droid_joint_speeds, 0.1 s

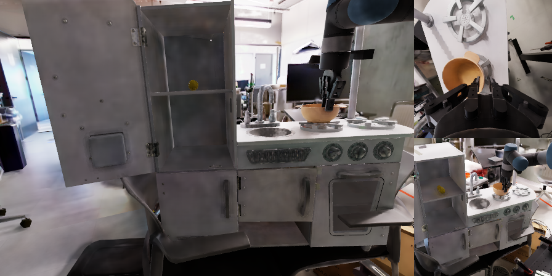R joints -204 -59 81 -120 -90 93, 707 -165 355, 13 -5 -99, -89 44 -13, 23. Camera 204 404 421, 93 -29 -23, -31 -95 -6

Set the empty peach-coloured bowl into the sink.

[0.00, 0.00, 0.00, 0.00, 0.00, 0.00, 0.73]
